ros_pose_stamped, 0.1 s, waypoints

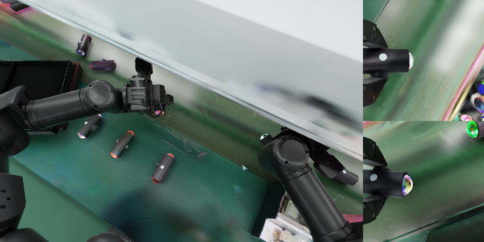R 537 -182 53, 22 1 -97, -90 38 -20, 52. L 484 265 72, 35 10 -93, 49 -86 10, 50. Camera 178 -1 780, 36 20 -91, 49 -87 0
right_pose: {position: {x: 0.5368, y: -0.1825, z: 0.0533}, orientation: {x: -0.555, y: 0.824, z: -0.057, w: 0.098}}
right_gripper: {position: 0.0517}
left_pose: {position: {x: 0.4842, y: 0.2655, z: 0.0725}, orientation: {x: 0.947, y: 0.261, z: 0.185, w: 0.001}}
left_gripper: {position: 0.0499}

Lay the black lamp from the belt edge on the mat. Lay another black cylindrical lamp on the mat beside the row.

right_pose: {position: {x: 0.5186, y: -0.1631, z: 0.0549}, orientation: {x: -0.649, y: 0.750, z: -0.052, w: 0.117}}
right_gripper: {position: 0.0108}
left_pose: {position: {x: 0.4583, y: 0.2587, z: 0.0810}, orientation: {x: 0.956, y: 0.227, z: 0.185, w: 0.010}}
left_gripper: {position: 0.0084}
